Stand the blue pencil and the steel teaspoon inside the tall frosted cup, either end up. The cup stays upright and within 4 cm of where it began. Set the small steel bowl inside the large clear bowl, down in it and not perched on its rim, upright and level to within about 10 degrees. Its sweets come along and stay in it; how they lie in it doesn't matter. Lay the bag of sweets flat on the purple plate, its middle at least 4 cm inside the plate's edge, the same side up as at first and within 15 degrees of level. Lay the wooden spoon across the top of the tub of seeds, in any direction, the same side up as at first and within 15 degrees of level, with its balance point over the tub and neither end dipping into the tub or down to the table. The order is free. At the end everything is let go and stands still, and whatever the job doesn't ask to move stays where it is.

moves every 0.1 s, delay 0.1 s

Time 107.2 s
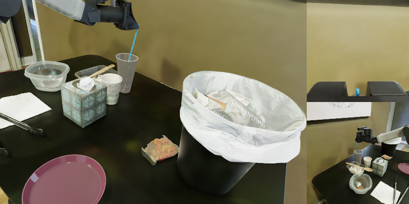C532 R490549461574502567567498426005

R498543499499501500496
R498538500
R497537500
R496533500
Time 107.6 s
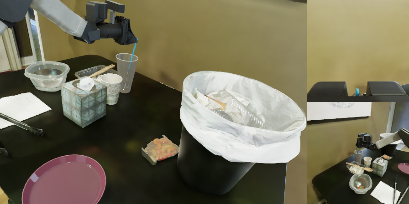C532 R490563461575502566566498425005

R496528500
R496521500
R497516500499500499496
R497510501
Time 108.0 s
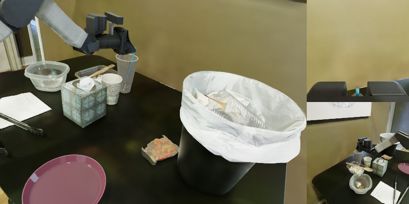C532 R490571460575502566566498425005

R497507501
R497504501
R497502501
R498501501
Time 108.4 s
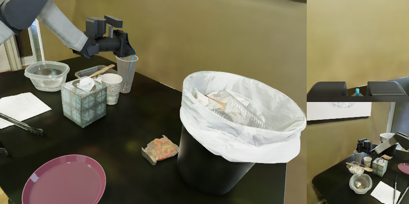C532 R490573460575502566566498425005

R498501501
R498501501
hold
hold
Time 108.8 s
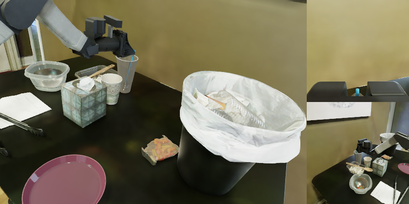C532 R489573461575502566566498425005

hold
hold
R500500499500500500514
R500500500500500500512
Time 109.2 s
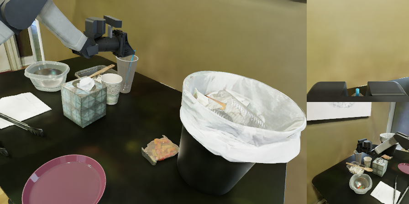C532 R489573461575502566566497425005

R500500500500500500511
hold
hold
hold
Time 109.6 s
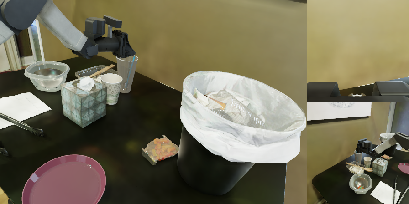C532 R489573461575502566566497425016

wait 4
R501494500
R501489500
R501477501
R502463501
R503447501503499499500
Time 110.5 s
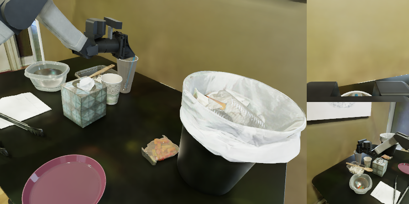C532 R489576460575507566566495425016

R504435500504499498500
R507429492504499496500
R509424486505498495500
R511429471501497494507
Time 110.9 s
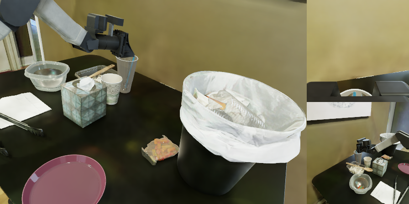C532 R488572459574513566567492426016

R516441455496497494507
R517461442491496496514
R516475438488496497511
R512483439487494497515
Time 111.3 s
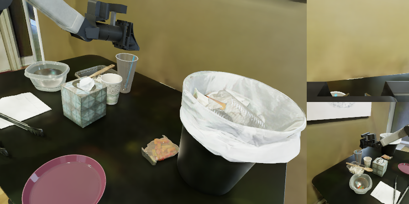C532 R494565442574519564567483428036

R509484443488493497509
R508487442488492498516
R509489439488492498511
R510496434488492499519
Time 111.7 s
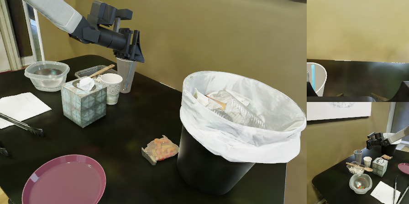C532 R498570421571534562571472435058

R510501431487492501512
R508507431488492502510
R507509432490492502500
R506512433492493503500
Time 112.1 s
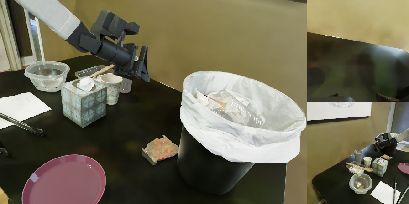C532 R502580396566549557575467442075

R506514434493494505500
R506515435495495506500
R507515436497496506500
R507515440500498507500
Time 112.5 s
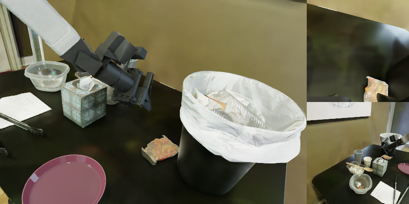C532 R504592371559562552578471445075

R507518444501500509500
R505521453502501510500
R504525460503502511500
R507518472503502509500
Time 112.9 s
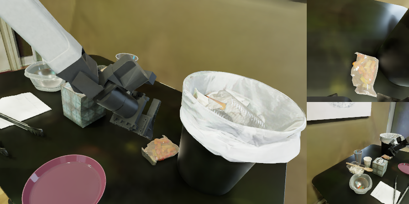C532 R505602351553570548579481441075

R511508481504501506500
R516497492504500501500
R516492497504500498500
R513489500503500497500
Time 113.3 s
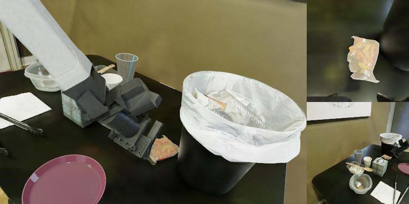C532 R505608346548574547578488439075

R510489501503500497500
R511488500503500497500
R511488500503500497500
R511488500503500497500
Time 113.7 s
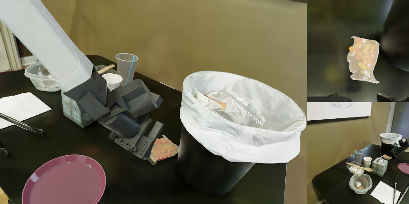C532 R505608346548574548579488440075

R511488500503500497500
R509490500502500497500
R506493500
R503496501
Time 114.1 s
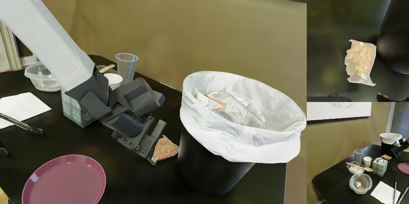C532 R507606346549572549579488439075

R502496500
R501497500
R501498500
R501498499
R501498499
R501498500
R501498500
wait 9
R502501502
R504503503
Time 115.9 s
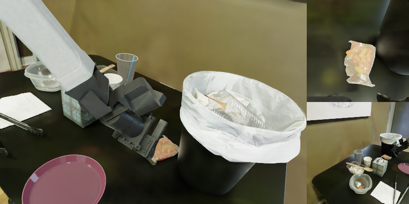C532 R508605346550571550578487439075

R506508506
R507515508
R506523509499500503500
R503531511499500505500
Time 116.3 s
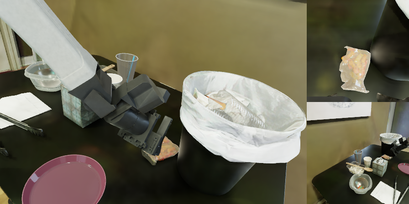C532 R513604347553568550578484439075

R502532512499500506500
R503531513499501505500
R504529512499501505500
R503529512499502505500
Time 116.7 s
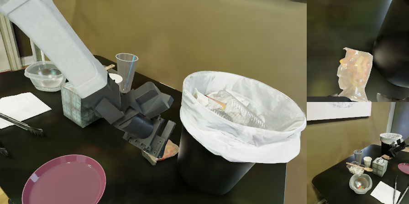C532 R516610351552569550579485440075

R502529511499502505500
R501529510499502505500
R498526508499501505500
R497523506499501504500
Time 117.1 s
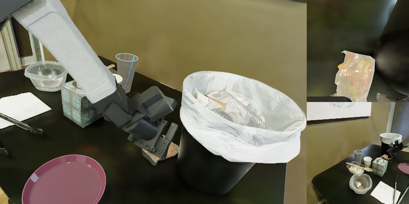C532 R519614354552569550579485440075

R495520503499501504500
R495518502499501504500
R494517502499501504500
R493517502499501504500
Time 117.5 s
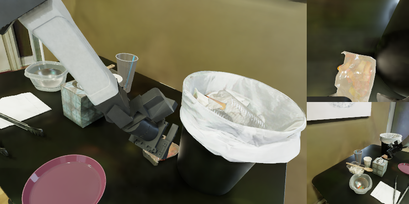C532 R520614354552569551579485440075

R493517502499501504500
R493518501499501505500
R493516501499501504500
R495510501499501503500
R497503501
